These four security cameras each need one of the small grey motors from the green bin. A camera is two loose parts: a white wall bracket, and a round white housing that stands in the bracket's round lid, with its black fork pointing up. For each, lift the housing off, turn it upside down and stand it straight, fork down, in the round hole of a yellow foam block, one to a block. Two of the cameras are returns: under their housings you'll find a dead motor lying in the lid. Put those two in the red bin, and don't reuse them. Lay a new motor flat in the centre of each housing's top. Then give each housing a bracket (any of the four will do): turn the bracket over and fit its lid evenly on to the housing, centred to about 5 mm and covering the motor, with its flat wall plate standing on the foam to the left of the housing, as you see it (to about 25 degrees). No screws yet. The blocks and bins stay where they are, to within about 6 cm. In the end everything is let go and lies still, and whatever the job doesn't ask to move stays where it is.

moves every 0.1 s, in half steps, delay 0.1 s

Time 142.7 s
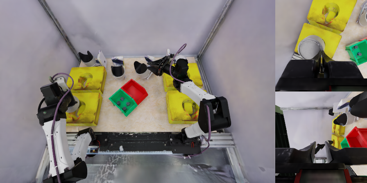C561 R511641376419501559500600498035 L396657326470566568593504537003

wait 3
L499506503497500499498
L499512507495502498498
L499514507492502497498
L497514508492502497498
L497516510490502497498
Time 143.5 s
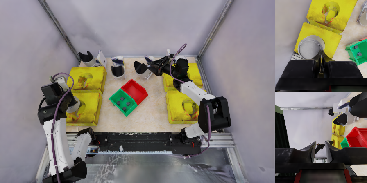C561 R511641376419501559500600498035 L396659326470568567593504537003

L499514509492502497498
L501514508492502497498
L499514507492502497498
L498514505492502497498
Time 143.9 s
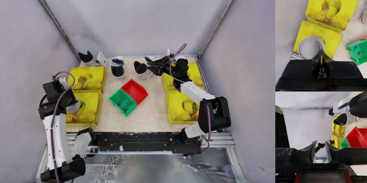C561 R511641376419501559500600498035 L396662328471572563593504537003

L498514505492502497498
L500514504492502497498
L502514506492502497498
L502514506492502497498
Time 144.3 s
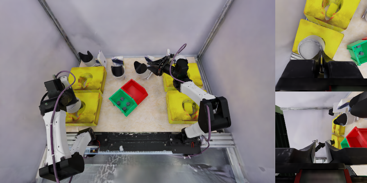C561 R511641376419501559500600498035 L395664329472575560593505537003

L500516504492502497498
L499514503492502497498
L499516503491502495498
L499520503490502496498
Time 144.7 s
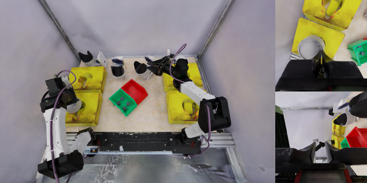C561 R511641376419501559500600498035 L395666330473577558593505537003

L501518502490502496498
L501518502490502496498
L503518501490502496498
L503516501491502495498
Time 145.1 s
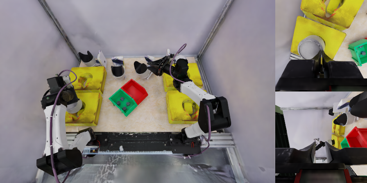C561 R511641376419501559500600498035 L395668331474580554593505536003

L503516501491502495498
L500518500491502495498
L502518499490502496498
L504518499490502496498
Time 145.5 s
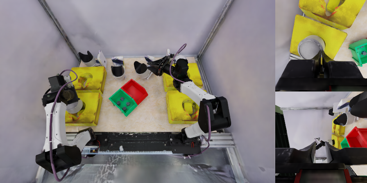C561 R511641376419501559500600498035 L394671332475582551593505536003

L504518499490502496498
L501516497491502495498
L500516496491500495498
L500500500500500500498
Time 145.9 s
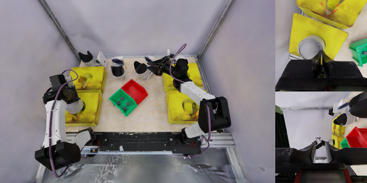C561 R511641376419501559500600498035 L394672332476584549593505536003

L500500500
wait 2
L502498499496500500498
L506496500491500499498
L506496500492498501498
L506496498494498500498
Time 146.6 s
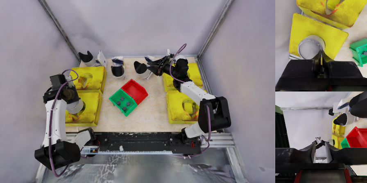C561 R511641376419501559500600498035 L394673333476584548593506536003

L504500494
L503504492
L503504492
L503504492
L503504492
L503504492
L503504492
L503504492
L503504492
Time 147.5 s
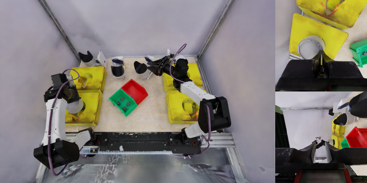C561 R511641376419501559500600498035 L395673333475585547593507537003

L501504493
L501504493
L501504493
L501504493
L501504493
L502504495
L502502495
L502504495
L502504495
L502502495
L502502495
L502502495
L502502495
L502502495
L502502495
L502502495
L503502497
hold
L501502497497500499517
L502502499499500498517
L500502500499500498515
L499502507
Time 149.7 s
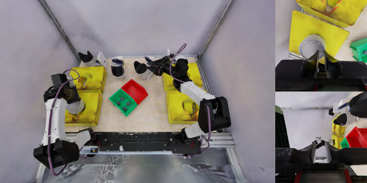C561 R511641376419501559500600498035 L395673331476586545593507537018

L499502507
L497502508
L497502508
L497502508
L496502506
L498478501513500506500
L501456493525500507500
L502422516532502504527
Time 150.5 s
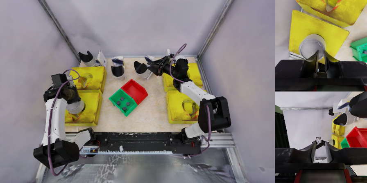C561 R511641376419501559500600498035 L395673330476586545593507537019

L504394548538506502527
L493404613535508495519
L488422664533510487500
L488462690527514481500
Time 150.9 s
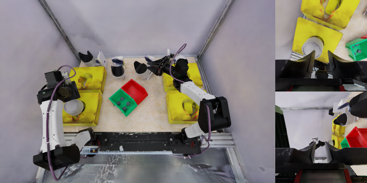C561 R511641376419501559500600498035 L396661334477582553593503535046

L488482701528514478500
L489476705538514481500
L489454709550514484500
L487446716556514489500
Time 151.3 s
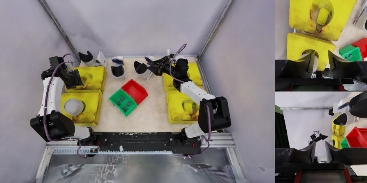C561 R511641376419501559500600498035 L395667359492586550595492530046

L485450717558514488500
L485452715558514490500
L486450714561516491500
L485444715567516495500
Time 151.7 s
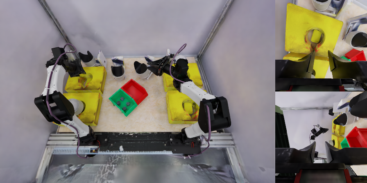C561 R511641376419501559500600498035 L392669385501579561595481524046

L486436714569516496500
L485430706571512500500
L482424699572508503500
L487422673569506505500
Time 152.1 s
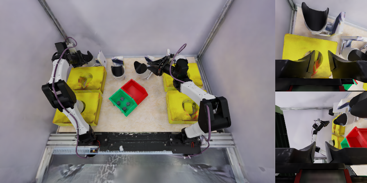C561 R511641376419501559500600498035 L389672412507567574595474516046

L489422651564506505500
L496426614553506505500
L502432585545504504500
L506432558536504505500
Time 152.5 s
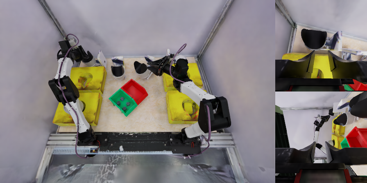C561 R511641376419501559500600498035 L387674429507556583595472511046

L506426547534504504500
L502424542532504504500
L498424539532502504500
L497430536530502505500
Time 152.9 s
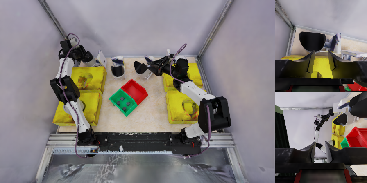C561 R511641376419501559500600498035 L388674431507554584595471510046

L498434533530504505500
L499438530527504504500
L500444526524502506500
L497452520519502505500
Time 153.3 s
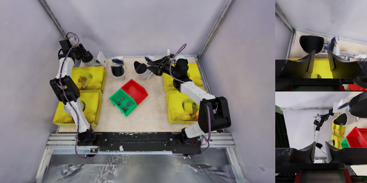C561 R511641376419501559500600498035 L388671434508549587595471508046

L497466514514500503500
L499476509510500503500
L499488503
L502494499
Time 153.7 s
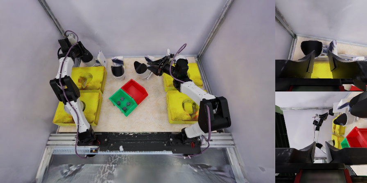C561 R511641376419501559500600498035 L388666436508543590596472505046

L501498497
L502500495
L500500496
L500500494
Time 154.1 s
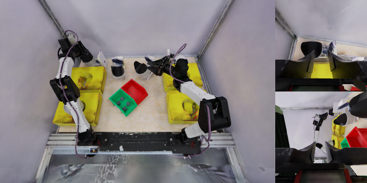C561 R511641376419501559500600498035 L388666437508542590596472505046

L500500494
L498500494
L498500494
L500500496
L500500494
L498500494
L499500496
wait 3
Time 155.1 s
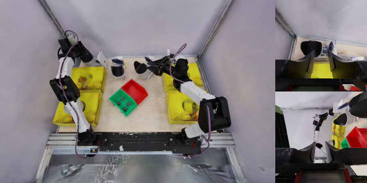C561 R511641376419501559500600498035 L388666436508543590596472505046

hold
hold
hold
L501508497503502503500
L503520492504502505500
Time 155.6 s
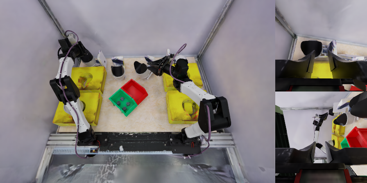C561 R511641376419501559500600498035 L388666436507543590596472505046

L501528508507500506500
L497526531510498509500
L498524550512498508500
L502538553509500507500
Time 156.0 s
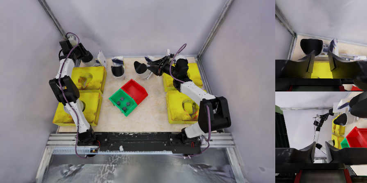C561 R511641376419501559500600498035 L388668435506542590596473506046

L502550549
L500562543
L500562539
L500552539
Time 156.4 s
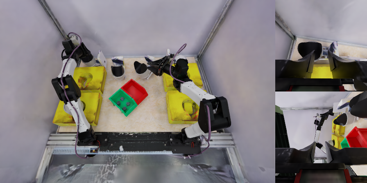C561 R511641376419501559500600498035 L389671439506541591597474505046

L502546538
L502540532
L501540530
L501544530
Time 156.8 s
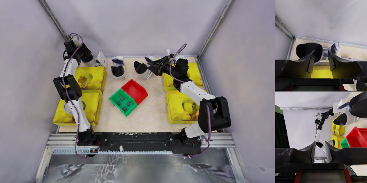C561 R511641376419501559500600498035 L389673441505540591597475506046

L501542530
L506542526500504500500
L508540520
L507536519
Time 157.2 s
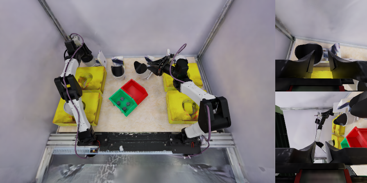C561 R511641376419501559500600498035 L389674443505540592597475505046

L506536519
L506536519
L506536519
L506536519
L504534516
L504526509
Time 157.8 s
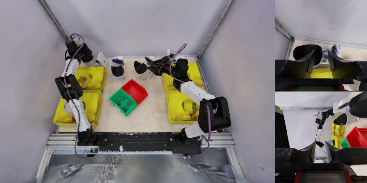C561 R511641376419501559500600498035 L390676444506540592597475505046

L501508504
L501490502
L501484502
L501486502
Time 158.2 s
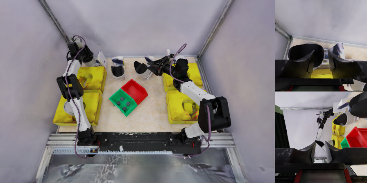C561 R511641376419501559500600498035 L390680445506541591597475505046

L500492500
L499494498
hold
hold
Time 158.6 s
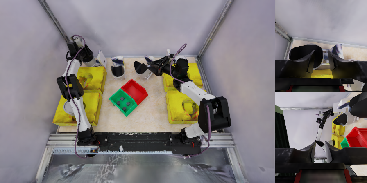C561 R511641376419501559500600498035 L390678445507540592597475504046

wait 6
L499500498499502498460
L499500496499502498460
L499500498500500500468
L501500497500500500488
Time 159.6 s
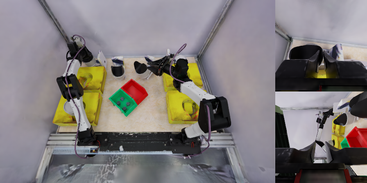C561 R511641376419501559500600498035 L391678445507540592597475503013

L504500499500500500488
L499500498500500500488
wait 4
L502464495504500500490
L501428491512500502490
L502408488514500503490
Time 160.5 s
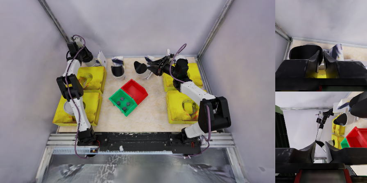C561 R511641376419501559500600498035 L391678445507539592597475503013

L502386488519500503490
L504352488526500507490
L505328485531500507490
L518312469528498500490
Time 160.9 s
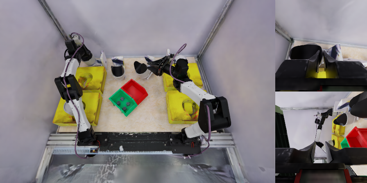C561 R511641376419501559500600498035 L391670443507537593597475502013

L528302457522496491490
L558320440514496475490
L585340434510494461490
L613350433514498449490
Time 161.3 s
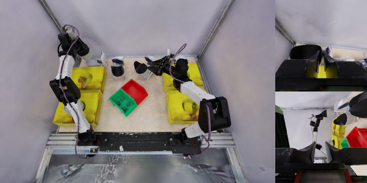C561 R511641376419501559500600498035 L395650437508532595596471502013

L629362435517500439490
L632390443516502431490
L629408451514502428490
L631426456513508424490
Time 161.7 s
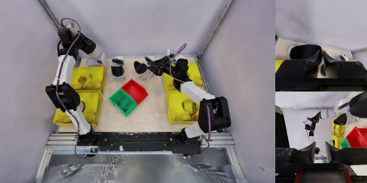C561 R511641376419501559500600498035 L415634425517526595585447500013

L636432459514512421490
L636440457515516419490
L634442453515518419490
L629448446513520419490
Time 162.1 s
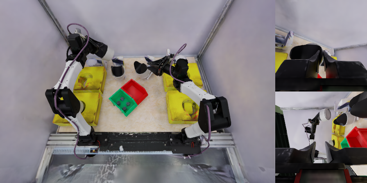C561 R511641376419501559500600498035 L435635417530522593562421499013

L625448441511522420490
L618456429507524422490
L611462421505526421490
L596468412501524426490
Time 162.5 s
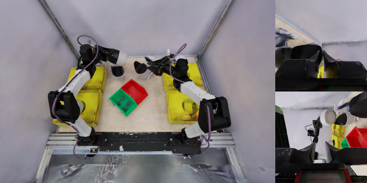C561 R511641376419501559500600498035 L455641407544515588532405500013

L584472408500524431490
L564466416500520442490
L546464428501516448490
L529452454506510461490
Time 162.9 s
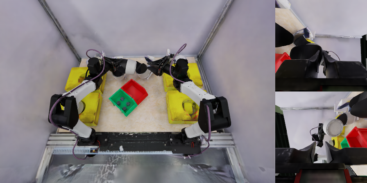C561 R511641376419501559500600498035 L468648392557510582506400508013

L519448473509506468490
L513446490513502478490
L509450496513500484490
L506454500512500487490
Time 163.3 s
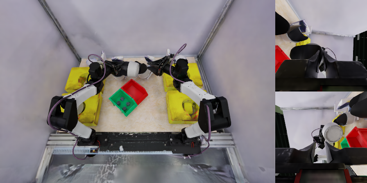C561 R511641376419501559500600498035 L470648387560505580495401510013

L504456500511500489490
L503458501511500489490
L503460501512500491490
L503464501510500492490
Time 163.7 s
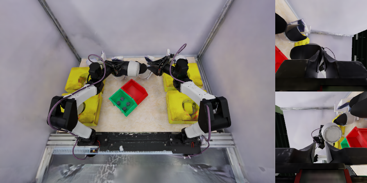C561 R511641376419501559500600498035 L471646387560503580493401508013

L503470501509500494490
L501478502505500496490
L501484504
L500490504
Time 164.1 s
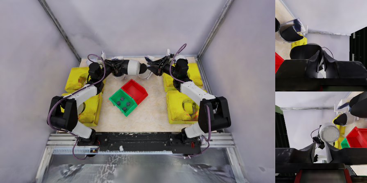C561 R511641376419501559500600498035 L471643387560498580490401505013

L500492504
L500492504
L500494504
hold
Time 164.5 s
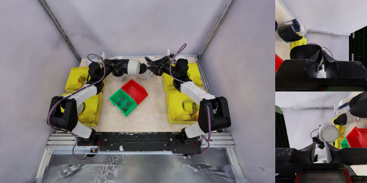C561 R511641376419501559500600498035 L471642387560497580490401505013

hold
L499506503
L501506502
L500506500
L500506500
L500506500
L500506500
L500506500
L500504500
L500504500
R494484500503516497500 L500504500
R487466501507534495500 L500504500
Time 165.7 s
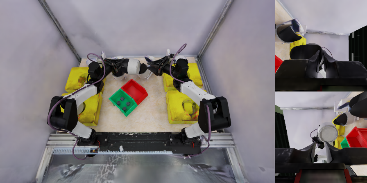C561 R511641376419502559500600498035 L471642387560497580490401504013

R469478508504534494500 L500504500
R453490512503528492500
R455508522500518494500
R459516532498514494500
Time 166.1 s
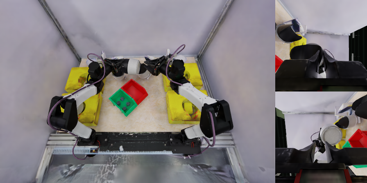C561 R505639376426502568502600499035 L471642387560497580490401505013

R461506531500510496500
R458490525504508499500
R464480519506506500500
R472478516506504500500
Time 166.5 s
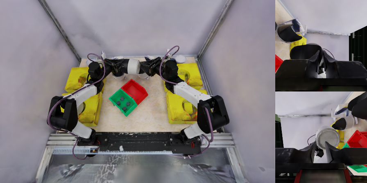C561 R499643379429506570505600496035 L471642387560498580490401505013

R483480511506504500500
R488482509506502500500
R491484506506502500500
R491484506506500500500
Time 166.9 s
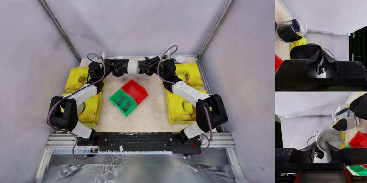C561 R498643380430506571505600496035 L471642387560498580490401505013

R491484504506500500500
R489484504506500500500
R491484504
R494488502
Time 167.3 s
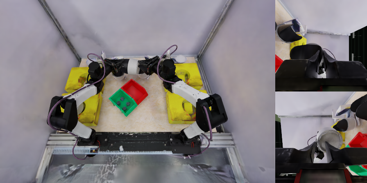C561 R497642381430505571505600497035 L471642387560498580490401505013

R498494501
R497496499
hold
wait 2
R499498498501498502464
